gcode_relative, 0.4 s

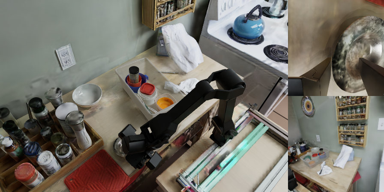R 188 327 26, 47 16 -87, 85 18 49, 32. Camera -147 556 815, 50 -43 -75, -64 -77 0

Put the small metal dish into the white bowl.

G91 G1 X0.6 Y0.1 Z-0.6 A0.0 B0.0 C0.0 S30.2
